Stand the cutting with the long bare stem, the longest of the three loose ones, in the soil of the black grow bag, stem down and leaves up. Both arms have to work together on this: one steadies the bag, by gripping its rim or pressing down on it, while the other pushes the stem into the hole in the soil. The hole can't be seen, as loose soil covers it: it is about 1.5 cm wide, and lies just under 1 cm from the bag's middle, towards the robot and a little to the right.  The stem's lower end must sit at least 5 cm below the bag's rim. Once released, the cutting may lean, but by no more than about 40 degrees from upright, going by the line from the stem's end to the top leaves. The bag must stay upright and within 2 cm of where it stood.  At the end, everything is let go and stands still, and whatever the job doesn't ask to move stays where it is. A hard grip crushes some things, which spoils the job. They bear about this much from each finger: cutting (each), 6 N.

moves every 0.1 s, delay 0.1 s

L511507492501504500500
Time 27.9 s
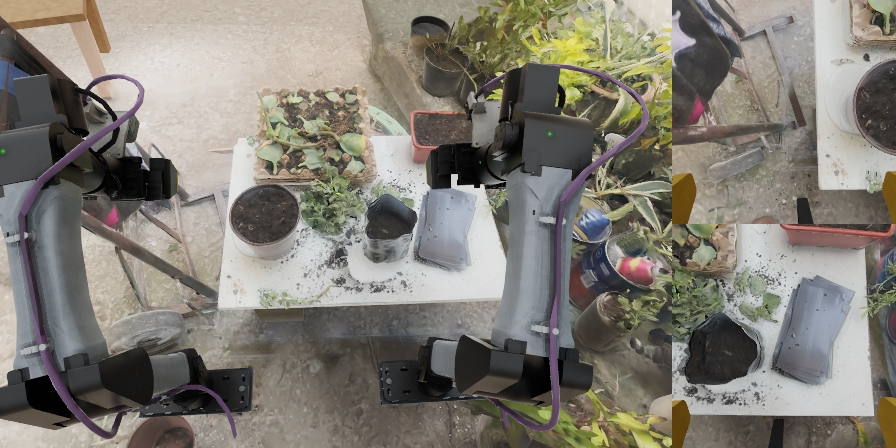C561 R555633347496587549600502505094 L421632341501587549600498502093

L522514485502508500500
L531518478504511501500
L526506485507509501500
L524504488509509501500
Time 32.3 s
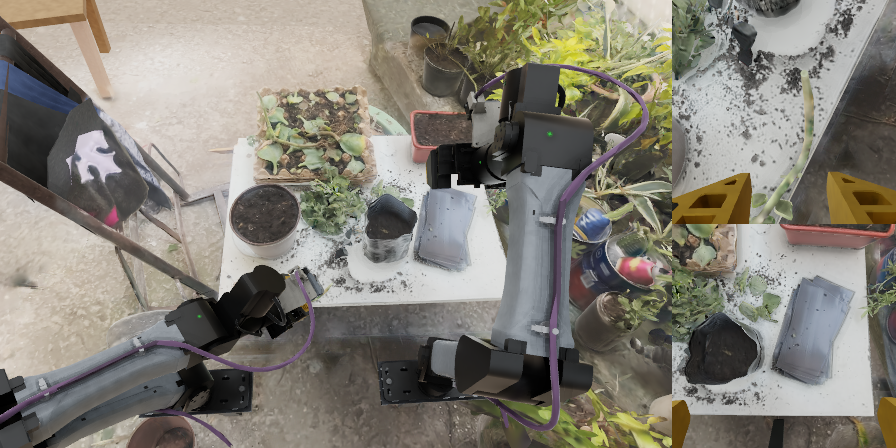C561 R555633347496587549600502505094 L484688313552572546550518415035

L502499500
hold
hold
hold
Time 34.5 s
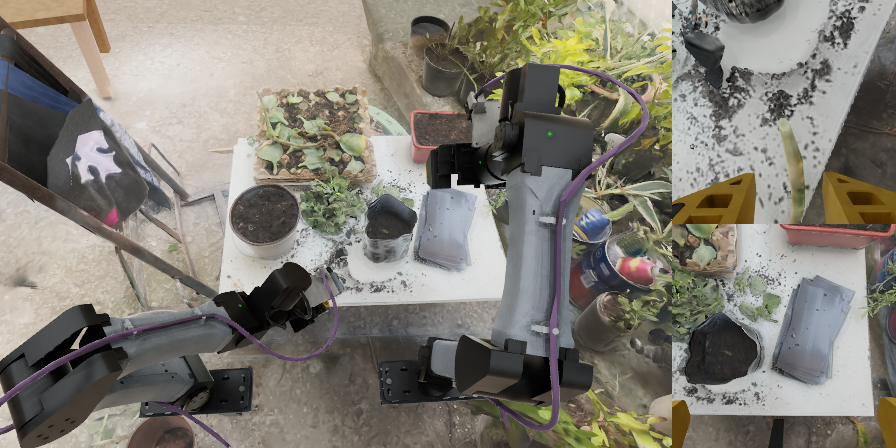C561 R555633347496587549600502505094 L494699318553573543547517413030

L502498504
L501498504
L500499503
L500499503
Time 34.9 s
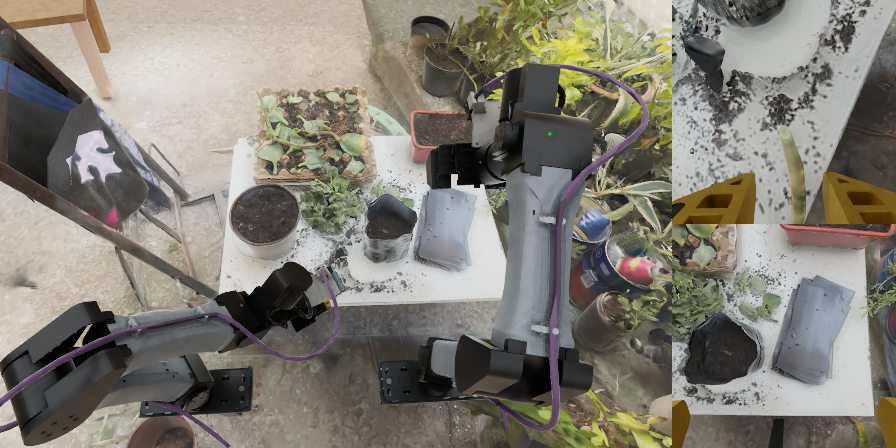C561 R555633347496587549600502505094 L494699318554572543547517413030

L500499502
L500499502
L501498502
L501498502
L501498502
L501498502
L501498502
L501498502
L503496502
L504495502
L504495502501500499476
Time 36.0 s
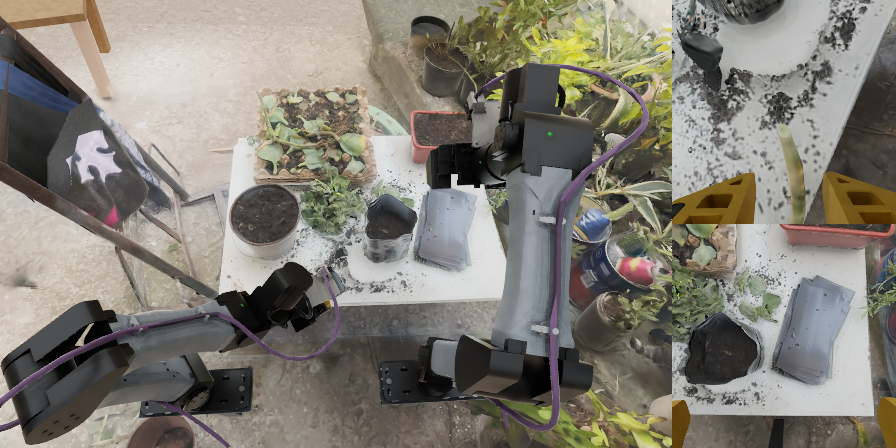C561 R555633347496587549600502505094 L494699318553573543547517413030

L503496502501500499476
L501497501500499500490
L501498501
L501498501
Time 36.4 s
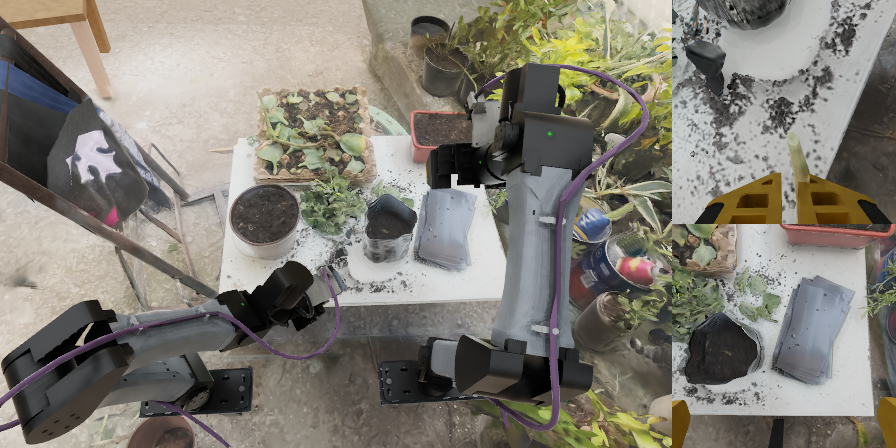C561 R555633347496587549600502505094 L495698319554572544547517413004

L501498501
L501498501
hold
L499486499499499499500
L499473496497498498500
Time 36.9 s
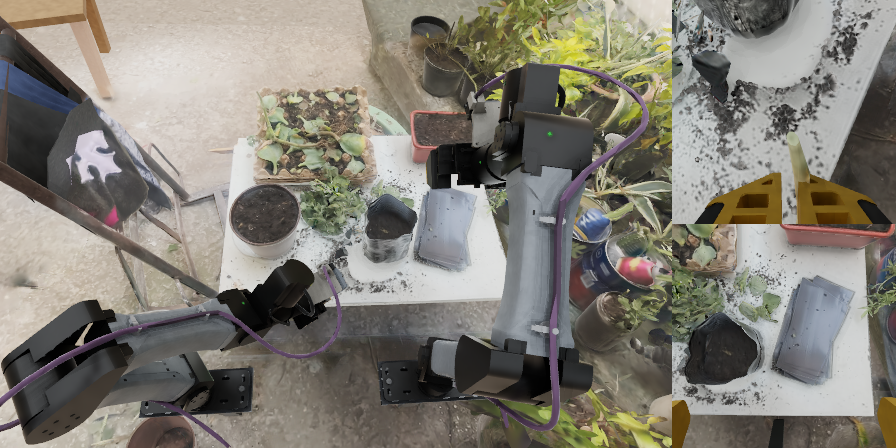C561 R555633347496587549600502505094 L496697319554572544547518414004

L499459495496497497500
L498468494496498498500
L494474491491496498500
L490479487486495498500
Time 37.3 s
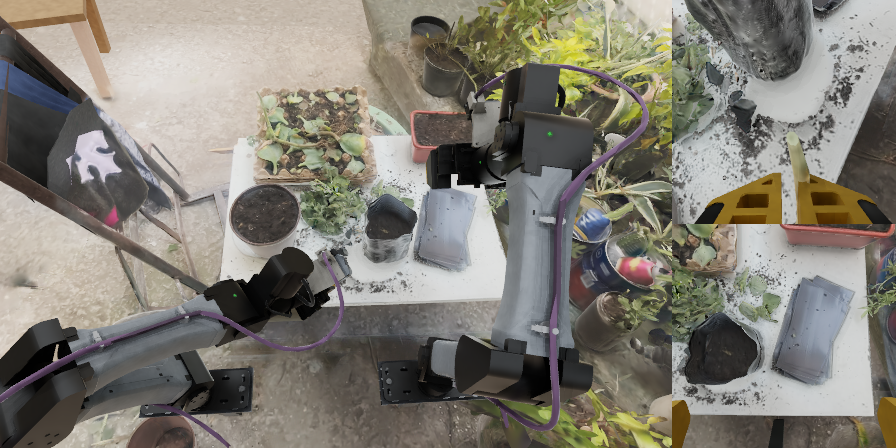C561 R555633347496587549600502505094 L498684321558567546550516415004

L490473487485494495500
L495468490483493490500
L498474490480492487500
R494499499501502503500 L500484493477491487500
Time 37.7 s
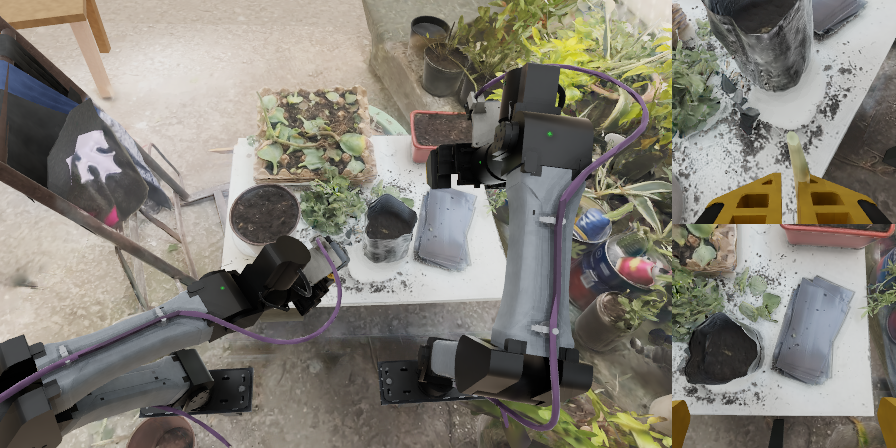C561 R555633347496587549600502505094 L498673320560567544556504417004

R488499497501503506500 L503488494476491486500
R483499496502505509500 L507488496475491484500
R480497495503506511500 L510489498475491484500
R478494494504506512500 L511491500474492484500
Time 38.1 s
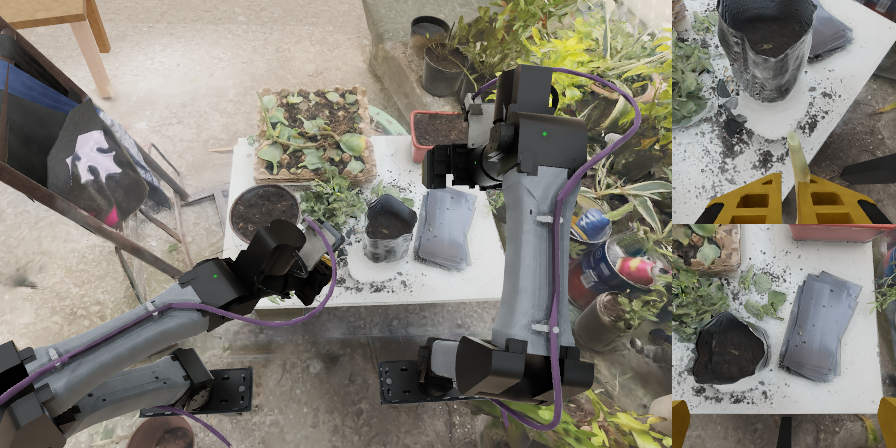C561 R553634347494588547600506501094 L500668320565565539564481425004

R477491494506506512500 L512491500475492484500
R476491494506506513493 L512490502475492483500
R477492495505506513493 L513489502475492483500
R477492496505506514489 L513486505475493482500
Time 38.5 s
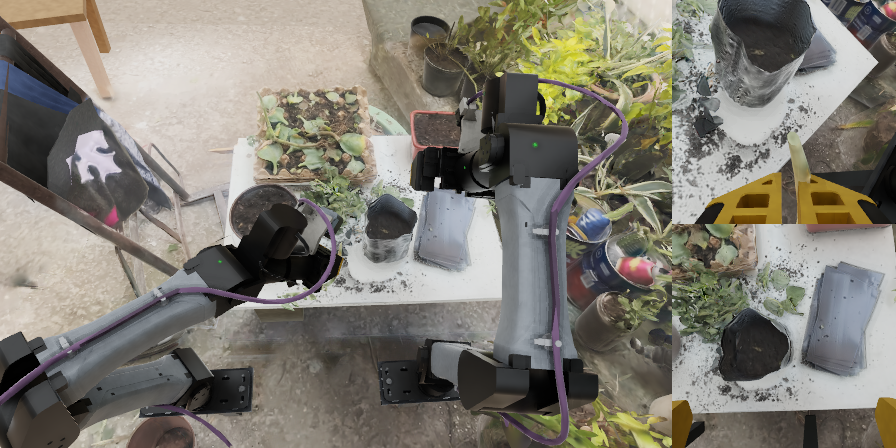C561 R547634345489587548599515496089 L503665322570563533567458439004

R478492496505506514493 L515484506476493481500
R477493496505506514490 L515483508477493481500
R477492496505506514493 L516482508477494480500
R477492496504506514490 L515480510477494480500
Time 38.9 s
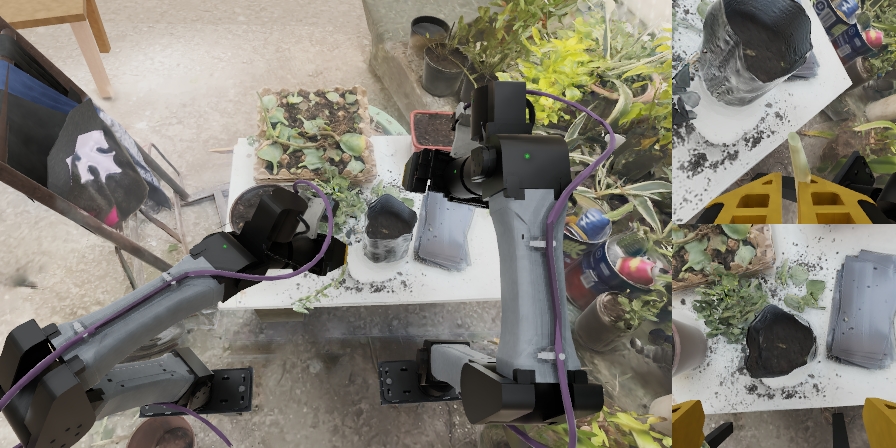C561 R541634343483585549596525490077 L506664325575560526565437458004

R478492496504506514493 L515480511478494480500
R478493496503506514490 L514479511478495481500
R478493495503505514493 L514480512477495481500
R478493495503505515490 L512480513477496481500
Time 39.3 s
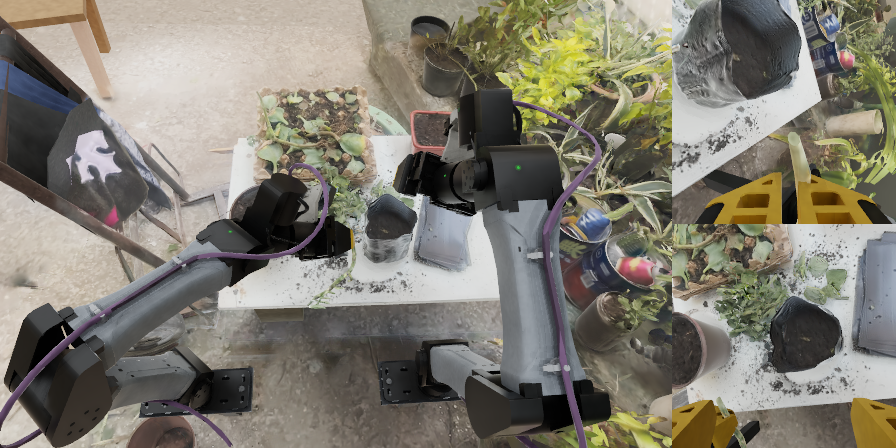C561 R536634341477584550593535484064 L510661329581554522558421480004

R478494495503505515493 L511481513477496482500
R478494494503505515490 L510482512476497482500
R477494495502505514493 L509481512476498482500
R478494495502505514490 L508482513476498483500
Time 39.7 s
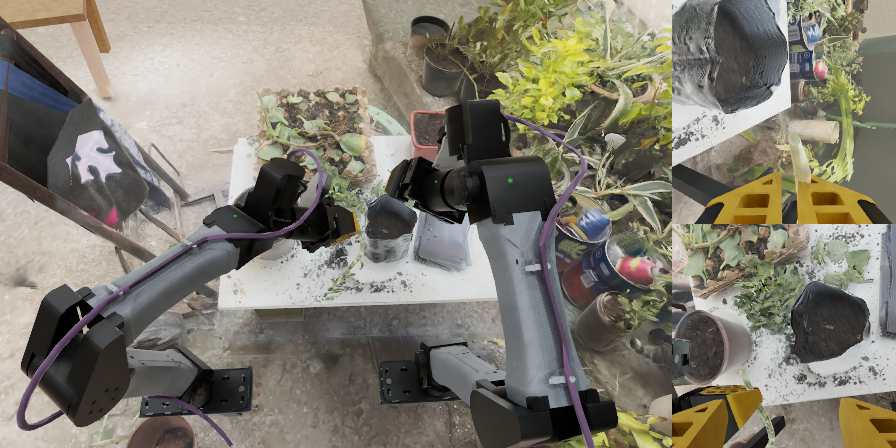C561 R530635339471582549587544479052 L512658334587547517547412503004

R478494495502505515493 L506482513476499483500
R479495495501505515490 L505483513476499483500
R478495495501505515493 L503484513475500484500
R479495495501504514492 L502485512476501485500
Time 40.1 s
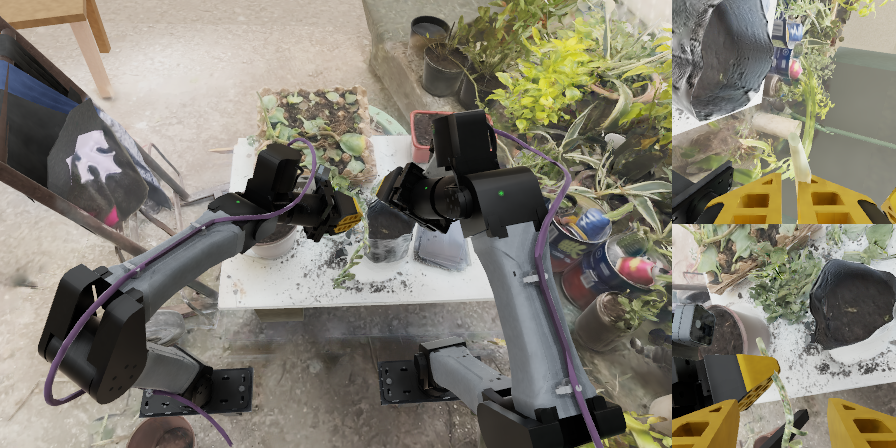C561 R525637337465580549581552473040 L514656340591539513534410527004

R481495496501504513495 L501485511479502486500
R484494497502503512500 L500487508482502488500
R488492499503502509500 L499489503488503490500
R488492498503501508500 L499490502489503491500
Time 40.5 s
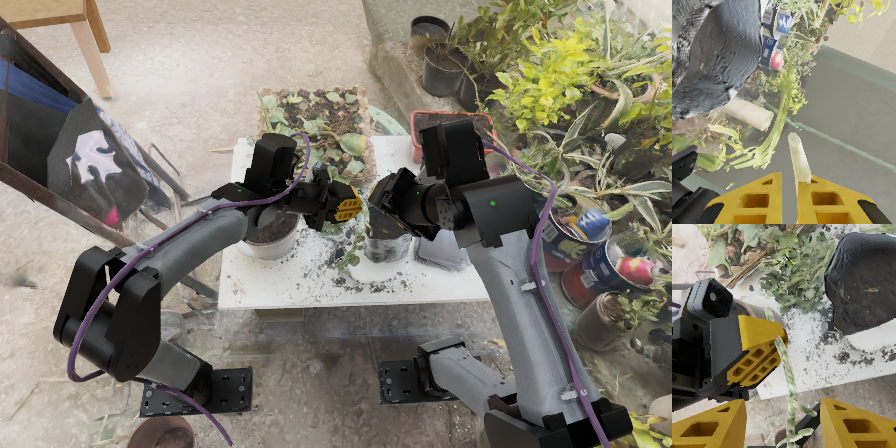C561 R521638336460578548575557468034 L514654344594532509524414546004

R488492498503501508500 L498491503489504492500
R487494497502501509500 L497492506488503492500
R488495496502501509500 L496493507488503492500
R489494497502501508500 L497493504490503493500
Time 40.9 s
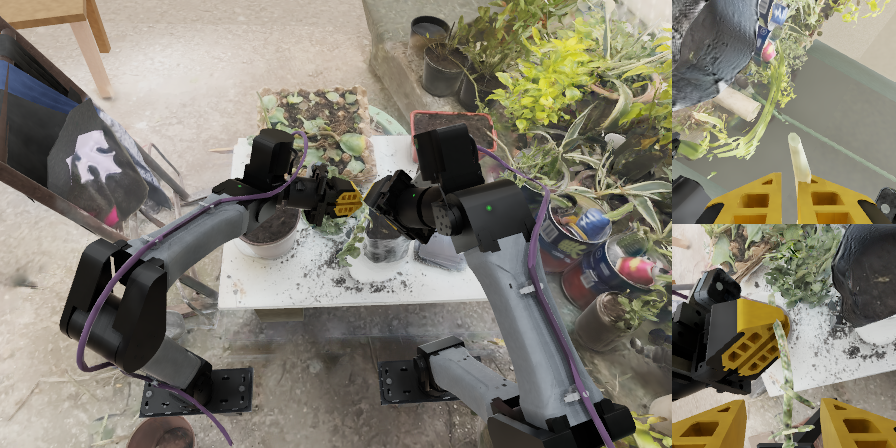C561 R518639335458577548572560466034 L514653346596528507520419555004

R491492498503500506500 L498493501494504494500
R493491499504500505500 L498493499497504495500
R495491500504499504500 L497494498498504496500
R495491500504499504500 L497495499499503496500
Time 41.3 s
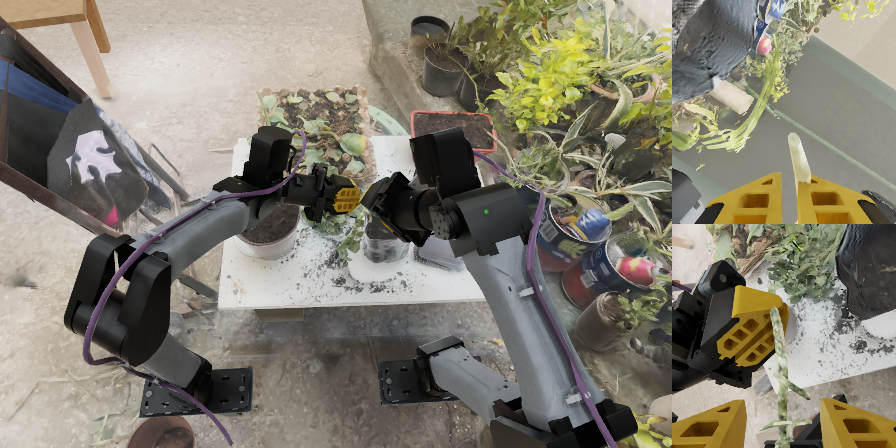C561 R517639335457577547570562464034 L514652347597525505518421559004

R496491500504499504500 L497495499499503497500
R496492500504499503500 L498497499499502497500
R497495499503499502500 L499498499
R498498500
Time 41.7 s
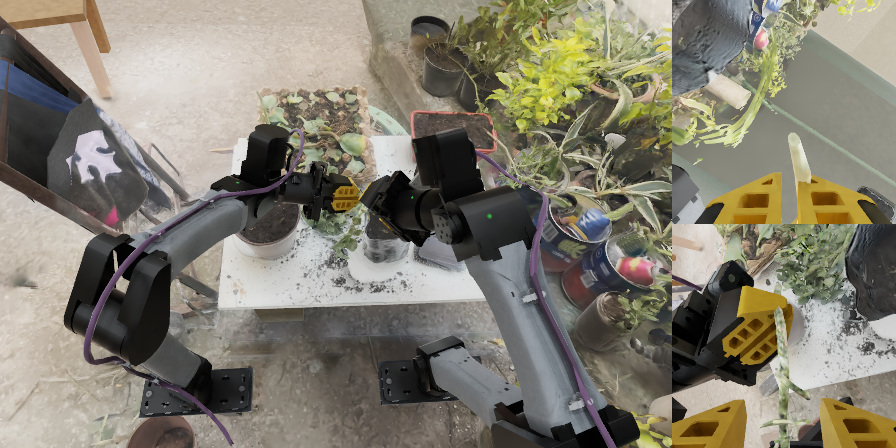C561 R516637335455574550568565466034 L513651347597523503516421560004

hold
L499502500
L500502500
L500502500
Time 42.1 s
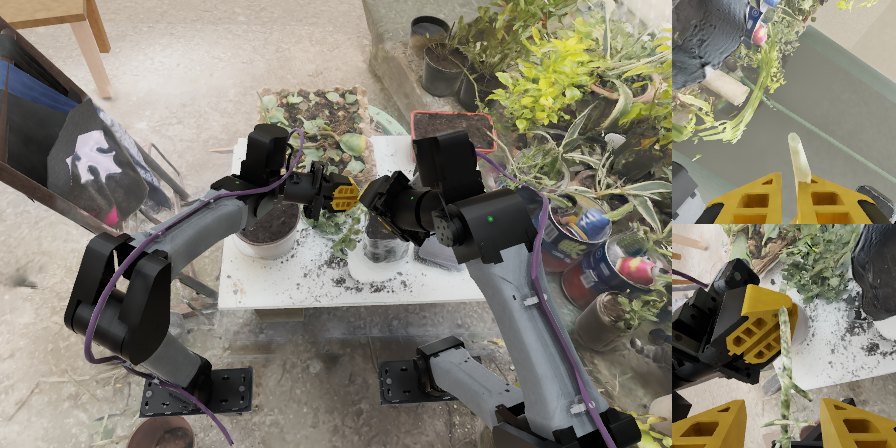C561 R516636334454573550568566467034 L513650347598521502516421560003

L500502500
L500503500
L500503500
L500503500
R499506506498498502500 L500503500
R499511511497497504500 L499503500
R496515514497496504500 L500502500
R493514513498495503500 L500502500
R491509510500495503500 L500502500
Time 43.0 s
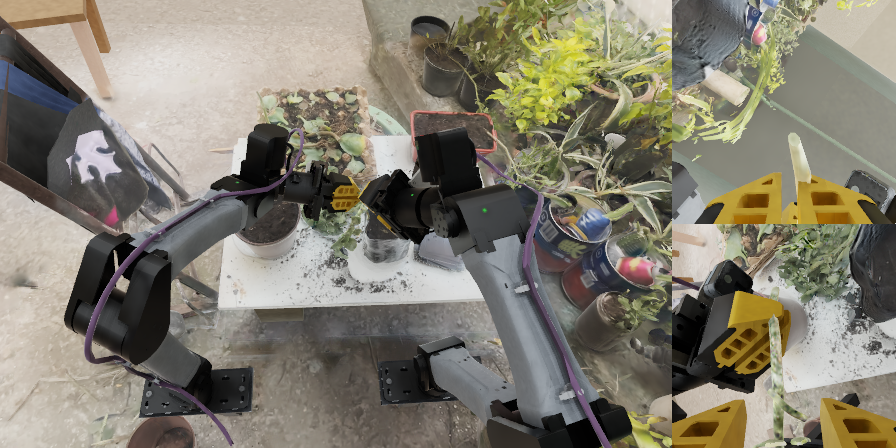C561 R516640337451574547566566465034 L513650347598521502516421560003

R493506509501496502500 L499502500
R494505508502497501500 L500502500
R494506508 L500502500
R495505506 L500502500
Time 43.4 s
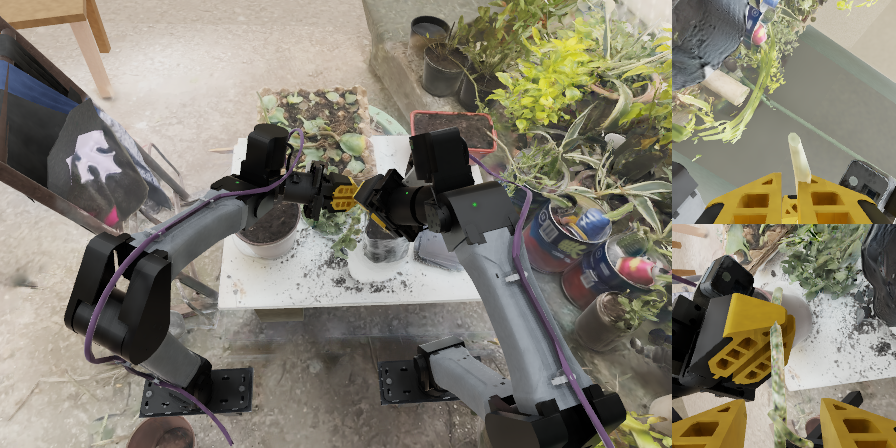C561 R514643339448573545565568466034 L513650347598521502516421560003

R495505506 L500502500
R495506506 L499502500
R496505505 L499502500
R498504504 L500502500
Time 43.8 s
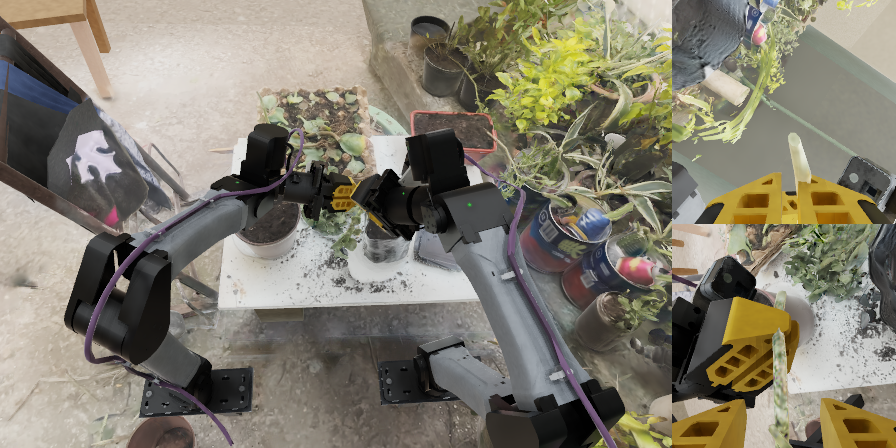C561 R512644340447572545565568468034 L513650347598521502516421560003

R499502503 L500502500
R499502503
R500502502
R500502502
